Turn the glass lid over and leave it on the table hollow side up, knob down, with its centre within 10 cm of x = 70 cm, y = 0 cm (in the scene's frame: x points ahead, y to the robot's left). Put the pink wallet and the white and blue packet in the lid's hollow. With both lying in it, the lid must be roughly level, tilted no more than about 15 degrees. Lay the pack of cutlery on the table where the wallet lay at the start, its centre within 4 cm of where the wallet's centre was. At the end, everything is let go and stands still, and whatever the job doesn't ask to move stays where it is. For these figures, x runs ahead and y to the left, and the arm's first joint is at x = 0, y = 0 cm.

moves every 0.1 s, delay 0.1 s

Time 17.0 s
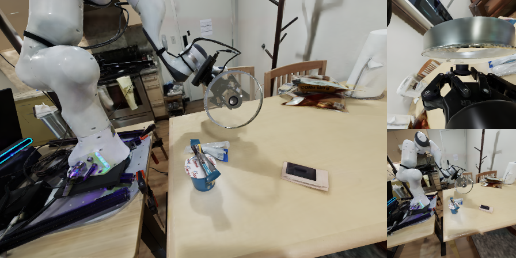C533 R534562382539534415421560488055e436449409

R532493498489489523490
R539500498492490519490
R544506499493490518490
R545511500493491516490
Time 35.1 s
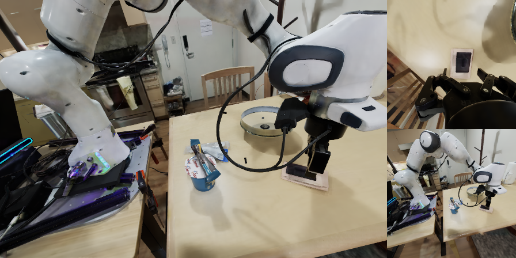C533 R569596324497600499553502585089e476468360

R503520504501502497500
R503518504501502496500
R504516504501502496500
R504515504501502496500
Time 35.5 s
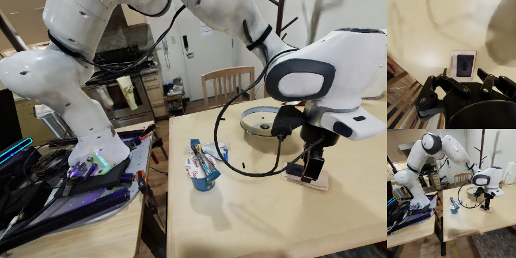C533 R569601325497600499553503585089e477470360

R504514504502502497500
R505513504502502497500
R505513503502501497500
R507511503502501496500
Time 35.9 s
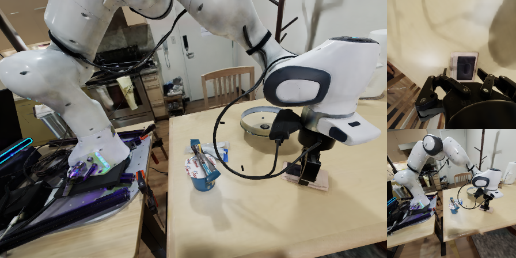C533 R568604325496600499553503585089e478471360

R508509502502501496500
R508506502502501496500
R508505502502501496500
R508504502502501496500
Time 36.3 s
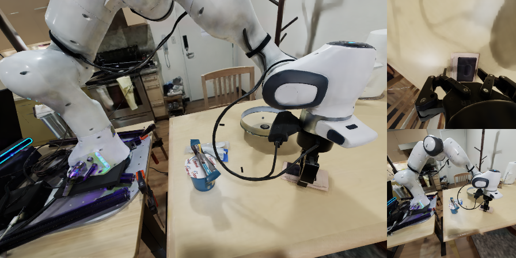C533 R568605325497600498553503585089e478472360

R508504502502501496500
R506504501502501497500
R503503500
R502501500
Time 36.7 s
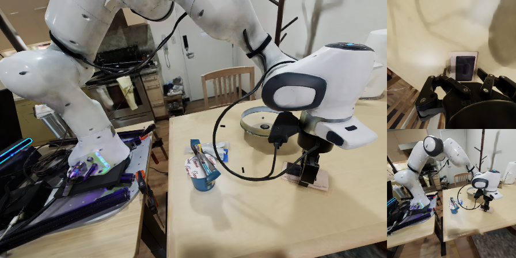C533 R569606326500600500555500584089e478472359

hold
hold
hold
hold
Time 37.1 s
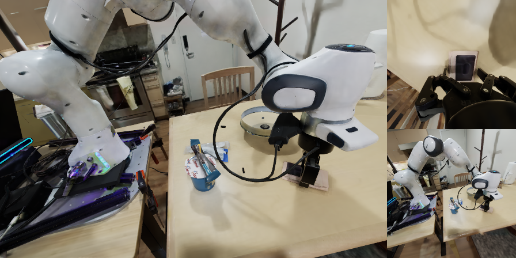C533 R570606326500600501554499584089e478473359

hold
hold
R499500500500500501464
R499500500500500501464
R499500500500500501467
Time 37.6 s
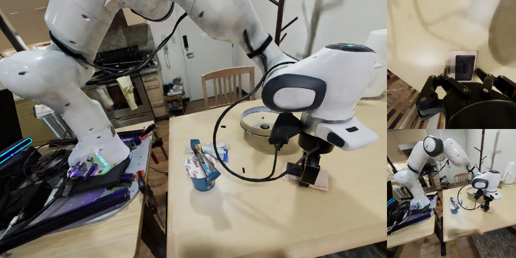C533 R570606326500600501554499584076e478473359

R499501500500500501477
R499501500500500501477
R499501500500500501477
hold
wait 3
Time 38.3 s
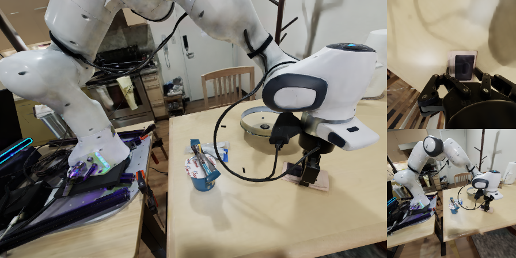C533 R570606326500600501554499584076e478473359

R499479500500499500490
R499457500500497500490
R498438503500496500490
R496424505500494499490
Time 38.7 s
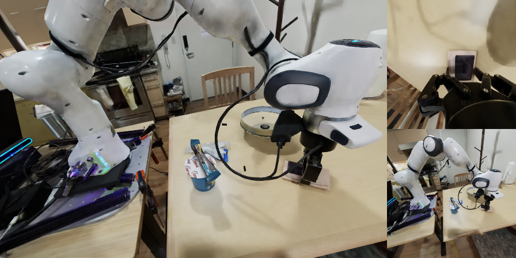C533 R571601326500600501553499585076e477470359

R492427517501493499490
R487438528501493499490
R482457538501492500490
R480472545501492500490
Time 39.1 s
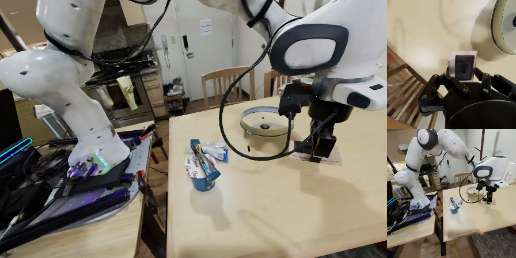C533 R573583332502600504547496588076e472461361

R480482540500493500490
R481488540501493500490
R482490541501493499490
R484490543501493499490
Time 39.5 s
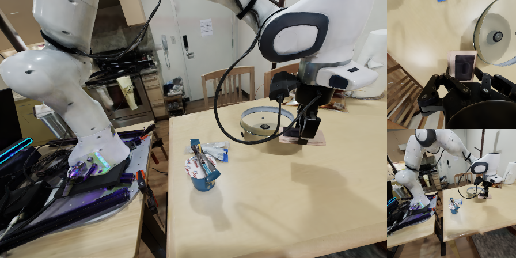C533 R571581345500600506541495591076e469457365

R485490545501492498490
R486489546500492497490
R487489545500492497490
R487490545500493496490
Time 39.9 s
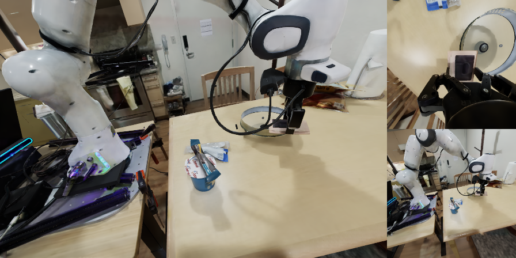C533 R569581360499600508534493594076e467455369

R488490545501493496490
R488490544501493496490e484483504
R488490544501493497490
R488489544500494497490
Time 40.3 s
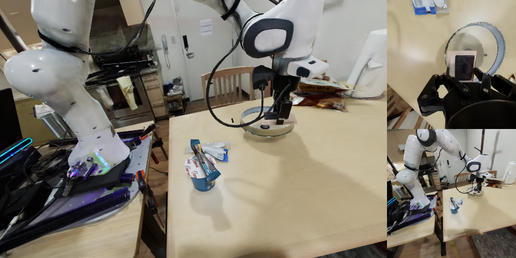C533 R568581375499599510526490596076e466454372

R489489543500495497490
R490494529500497496490
R492500516499499497490
R493505504499501497490
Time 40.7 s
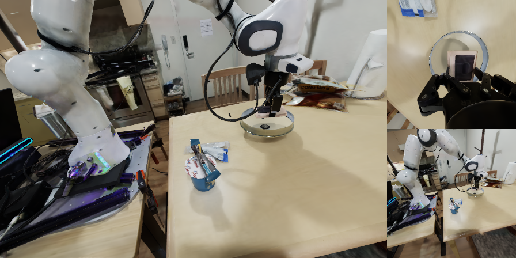C533 R567580386499599512520489597076e465454374

R494508499498501497490
R497511501498501497490
R498513504499501497490
R500514507499501497490
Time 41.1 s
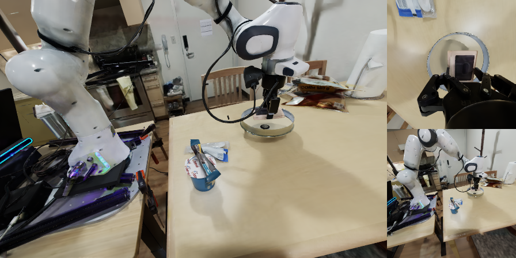C533 R565584387499599511520489597076e465455375

R501514509499502497490
R502513510499502497490
R504511510499502497490
R505507509499502497490
